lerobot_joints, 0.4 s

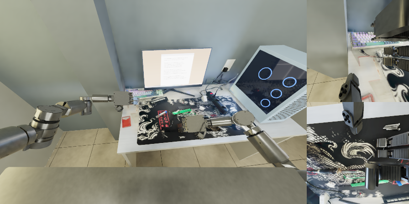R joints -83 75 -112 102 70 -66 93, 408 -263 27, 16 -28 -94, -59 -80 14, 57, tips -60 -58 142, -71 -119 138, -51 -145 139, -6 -90 64. L joints -139 -87 -157 2 -21 -75 -12, 613 196 75, 38 22 -90, 57 -82 4, 89, tips -60 65 141, -78 163 130, -56 190 129, -11 105 32. Torso joints 28. Base. Camera 57 -1 686, 69 -1 -72, 0 -100 1
{"right_j1.pos": -83.1, "right_j2.pos": 74.6, "right_j3.pos": -112.0, "right_j4.pos": 102.4, "right_j5.pos": 69.8, "right_j6.pos": -66.0, "right_j7.pos": 93.2, "right_grip.pos": 46, "right_thumb_x.pos": -60.2, "right_thumb_y.pos": -57.9, "right_thumb_z.pos": 142.3, "right_index_x.pos": -71.2, "right_index_y.pos": -119.2, "right_index_z.pos": 138.1, "right_middle_x.pos": -51.0, "right_middle_y.pos": -144.7, "right_middle_z.pos": 139.5, "right_ring_x.pos": -5.6, "right_ring_y.pos": -90.0, "right_ring_z.pos": 64.0, "left_j1.pos": -138.9, "left_j2.pos": -86.8, "left_j3.pos": -157.4, "left_j4.pos": 2.3, "left_j5.pos": -21.0, "left_j6.pos": -74.7, "left_j7.pos": -11.9, "left_grip.pos": 69, "left_thumb_x.pos": -60.0, "left_thumb_y.pos": 64.7, "left_thumb_z.pos": 140.6, "left_index_x.pos": -77.9, "left_index_y.pos": 163.0, "left_index_z.pos": 130.3, "left_middle_x.pos": -56.5, "left_middle_y.pos": 189.9, "left_middle_z.pos": 128.9, "left_ring_x.pos": -10.9, "left_ring_y.pos": 104.6, "left_ring_z.pos": 32.5, "t1.pos": 27.8, "forward.pos": 0.0, "left.pos": 0.0, "turn_left.pos": 0.0}

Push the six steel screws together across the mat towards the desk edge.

{"right_j1.pos": -82.7, "right_j2.pos": 74.5, "right_j3.pos": -112.1, "right_j4.pos": 103.3, "right_j5.pos": 69.7, "right_j6.pos": -66.3, "right_j7.pos": 94.2, "right_grip.pos": 49, "right_thumb_x.pos": -60.1, "right_thumb_y.pos": -57.9, "right_thumb_z.pos": 142.2, "right_index_x.pos": -73.5, "right_index_y.pos": -123.5, "right_index_z.pos": 140.2, "right_middle_x.pos": -50.7, "right_middle_y.pos": -144.2, "right_middle_z.pos": 139.3, "right_ring_x.pos": -5.6, "right_ring_y.pos": -89.9, "right_ring_z.pos": 63.8, "left_j1.pos": -138.9, "left_j2.pos": -86.8, "left_j3.pos": -157.4, "left_j4.pos": 2.3, "left_j5.pos": -21.0, "left_j6.pos": -74.7, "left_j7.pos": -11.9, "left_grip.pos": 70, "left_thumb_x.pos": -60.0, "left_thumb_y.pos": 65.1, "left_thumb_z.pos": 140.4, "left_index_x.pos": -77.8, "left_index_y.pos": 162.9, "left_index_z.pos": 130.3, "left_middle_x.pos": -56.5, "left_middle_y.pos": 189.9, "left_middle_z.pos": 128.9, "left_ring_x.pos": -11.0, "left_ring_y.pos": 104.6, "left_ring_z.pos": 32.3, "t1.pos": 27.8, "forward.pos": -0.1, "left.pos": 0.0, "turn_left.pos": 0.0}
